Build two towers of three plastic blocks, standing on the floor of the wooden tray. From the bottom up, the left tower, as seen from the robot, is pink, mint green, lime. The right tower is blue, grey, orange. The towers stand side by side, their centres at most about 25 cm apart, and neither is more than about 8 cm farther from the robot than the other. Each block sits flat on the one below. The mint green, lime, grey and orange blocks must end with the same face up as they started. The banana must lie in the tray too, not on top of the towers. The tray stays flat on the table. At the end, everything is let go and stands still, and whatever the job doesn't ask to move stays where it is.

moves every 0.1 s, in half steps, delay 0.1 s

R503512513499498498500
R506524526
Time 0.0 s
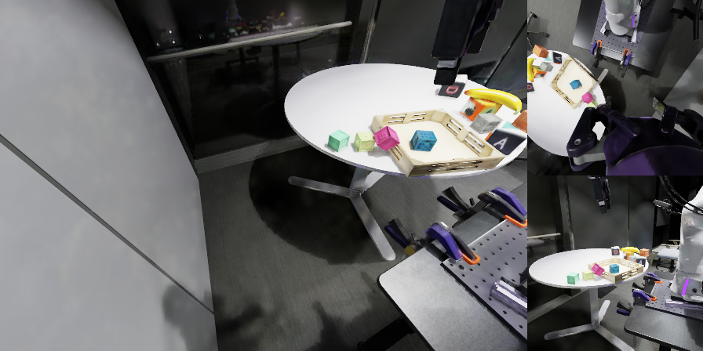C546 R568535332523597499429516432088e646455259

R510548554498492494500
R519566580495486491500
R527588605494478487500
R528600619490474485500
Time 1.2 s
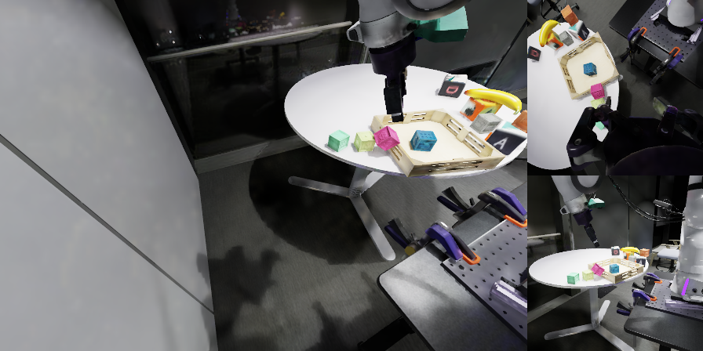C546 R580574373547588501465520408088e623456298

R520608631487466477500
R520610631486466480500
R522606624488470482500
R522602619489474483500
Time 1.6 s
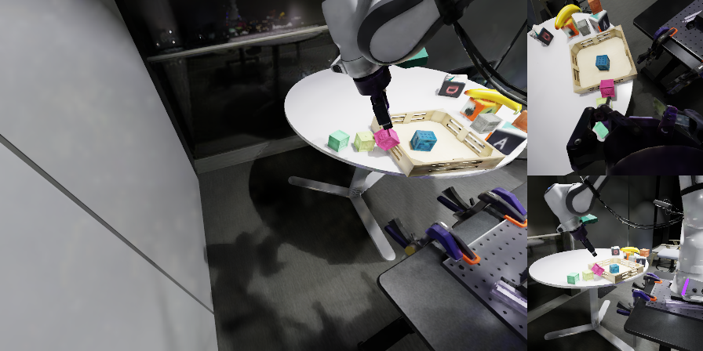C546 R584590389556583505483517403088e615464315

R521588602491480486500
R518576588494484489500
R515558568495488494500
R513542551497490497500
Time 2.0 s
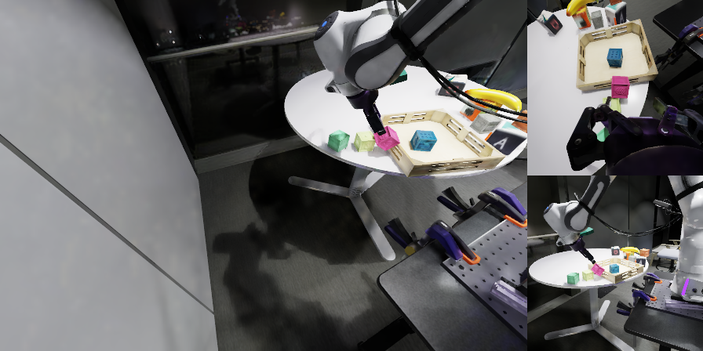C546 R588601400561579506492514401088e611472326

R506524536499492498500
R503510526
R501500520
R500498518
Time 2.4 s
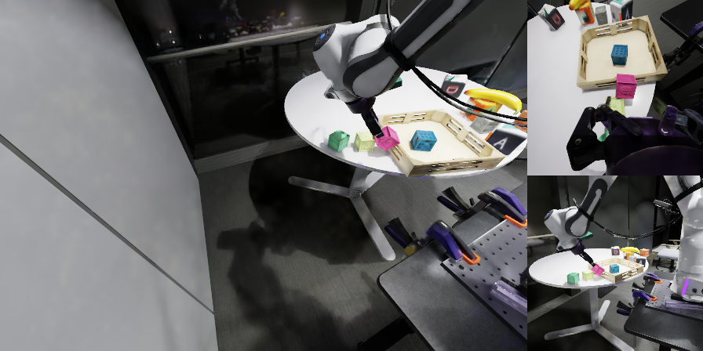C546 R589606403561579507494513401088e609476330

R501498517
R501500514
R502502509
R501502504
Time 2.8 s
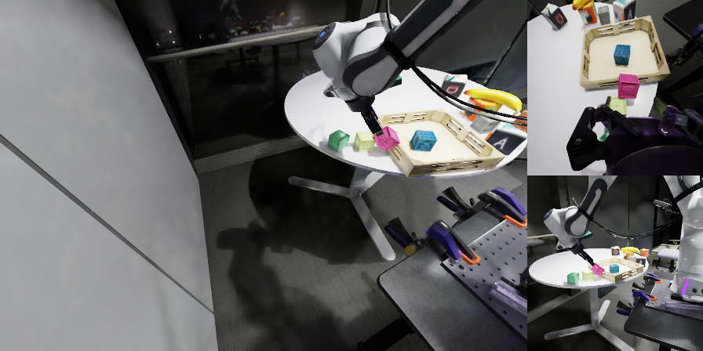C546 R589605405561579508496513401088e609476330

hold
hold
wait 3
R513504500501502504500
R524508501504502507500
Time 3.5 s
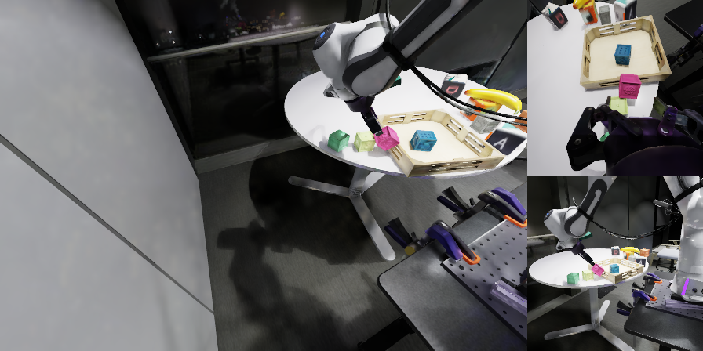C546 R589606405561579508496513401088e609476330

R536520499506504513500
R547528495508506519500
R548530489508506516500
R545528486509506514500
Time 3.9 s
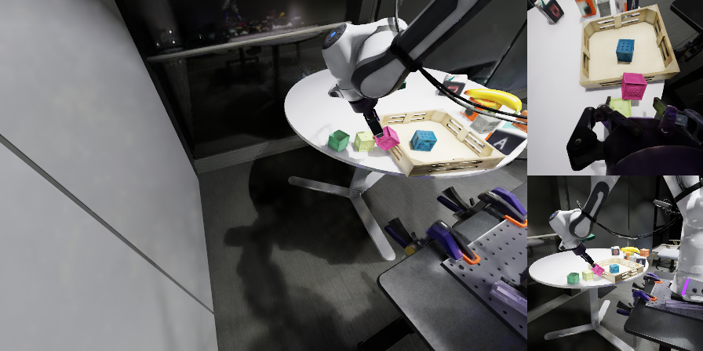C546 R593611408555583509494515401088e612476332

R539528484508504509500
R533530483507504505500
R531528485506504501500
R528530487506504501500
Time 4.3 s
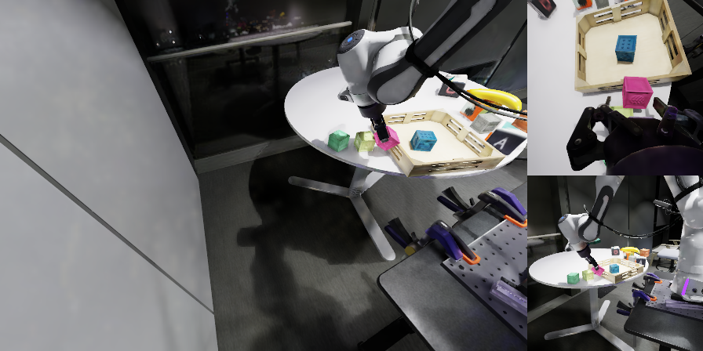C546 R598616408552585510493516402088e614476333

R523526487
R519524485
R514516486
R508508488
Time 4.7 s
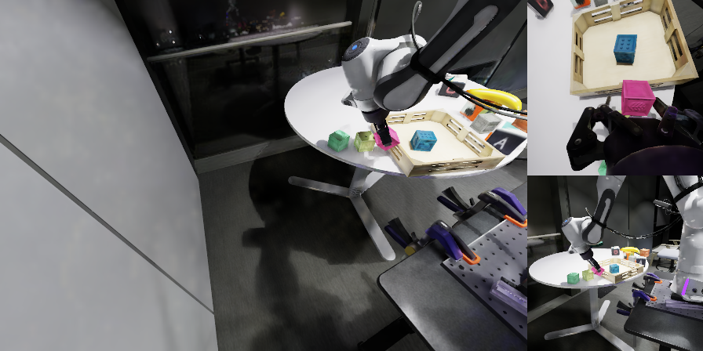C546 R601620407552585511493517402088e614477334

R504502489
R504500489
R504500489
R504500489
